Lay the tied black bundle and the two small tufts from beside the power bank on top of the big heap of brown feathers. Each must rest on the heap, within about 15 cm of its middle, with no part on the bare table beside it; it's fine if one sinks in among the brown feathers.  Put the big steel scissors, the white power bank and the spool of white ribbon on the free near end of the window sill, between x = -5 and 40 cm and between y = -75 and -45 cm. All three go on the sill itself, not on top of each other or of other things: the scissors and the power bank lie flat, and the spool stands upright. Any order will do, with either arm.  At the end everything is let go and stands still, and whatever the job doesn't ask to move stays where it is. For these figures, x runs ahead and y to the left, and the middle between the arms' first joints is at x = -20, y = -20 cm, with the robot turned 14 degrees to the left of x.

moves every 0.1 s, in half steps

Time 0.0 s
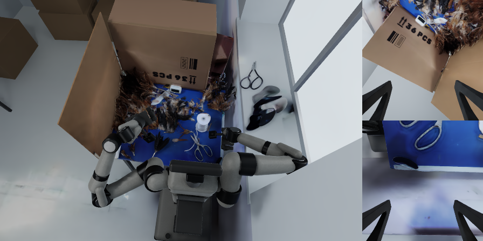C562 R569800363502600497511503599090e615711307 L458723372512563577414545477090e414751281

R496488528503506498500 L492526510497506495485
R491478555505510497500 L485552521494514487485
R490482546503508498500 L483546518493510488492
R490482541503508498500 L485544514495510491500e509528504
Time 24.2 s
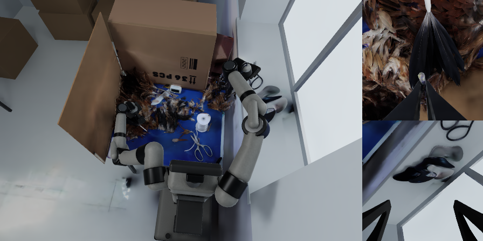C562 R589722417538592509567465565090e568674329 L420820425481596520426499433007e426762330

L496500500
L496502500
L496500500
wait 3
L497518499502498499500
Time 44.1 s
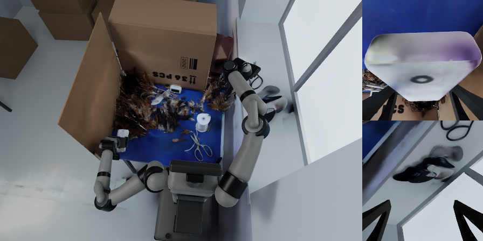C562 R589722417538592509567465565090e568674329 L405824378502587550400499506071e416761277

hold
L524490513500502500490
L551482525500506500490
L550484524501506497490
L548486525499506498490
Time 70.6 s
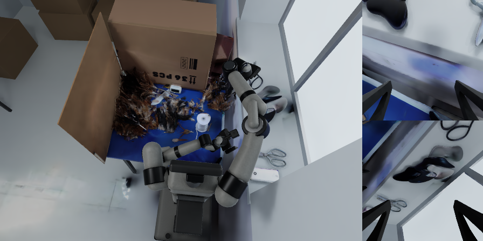C562 R589722417538592509567465565090e568674329 L581799369577558526531501405090e467781331

L441540534504478491500e452532438
L445538524502480487500
L441538527503480489500
L439536530504480491500
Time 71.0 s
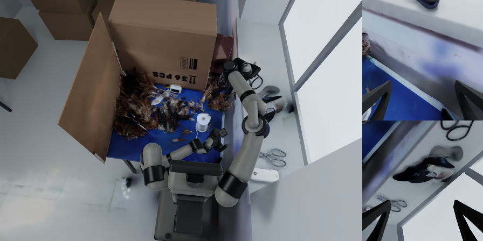C562 R589722417538592509567465565090e568674329 L570806375577550539545500411090e458786320

L439534530506478491500e469518437
L439534530506478491500e479520431
L446534519504480491500
L444532520505480492500
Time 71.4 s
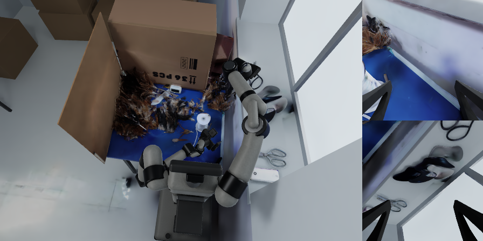C562 R589722417538592509567465565090e568674329 L558813382573543553559500419090e453789308

L440528528506478494500
L441526529506478494500e498512443
L444528527506478494500e509514438
L448530522505480492500
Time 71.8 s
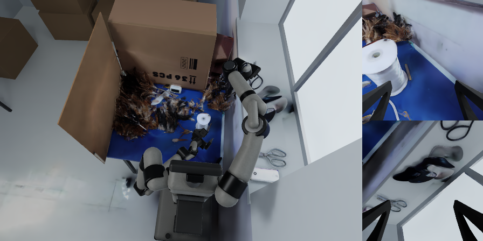C562 R589722417538592509567465565090e568674329 L545818388564537567572501430090e452791298

L450526526506480491500
L451534535507482493500e520510464
L462534533507488493500e526512470
L473530526506492494500
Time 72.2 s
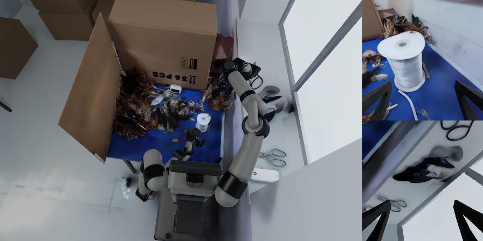C562 R589722417538592509567465565090e568674329 L536824395558530576579501439090e455792292

L480520524506494494500
L485512518504496495500
L492510517502498496500
L496510516502500496500e520506497
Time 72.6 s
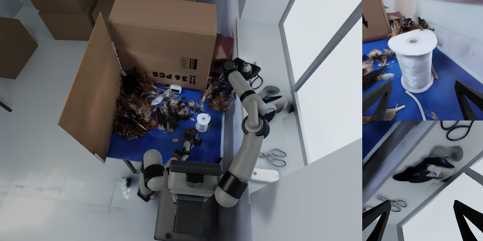C562 R589722417538592509567465565090e568674329 L533827399556525579581501442090e457793292

L495510515503500498500e520506497
L497506514503500498500
L499510510503502498500
L494510513
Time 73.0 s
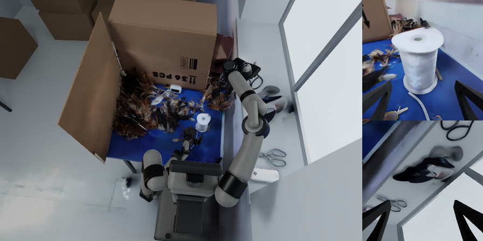C562 R589722417538592509567465565090e568674329 L532829401556523579582501442090e460794292

L497506514503500498500
L498500513
L500500507
L500498504
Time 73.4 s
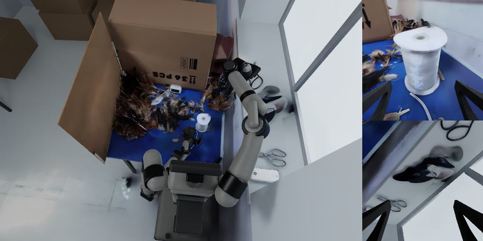C562 R589722417538592509567465565090e568674329 L531830402556521580582501443090e461794293

L500498504
L499498505
L499498503
hold
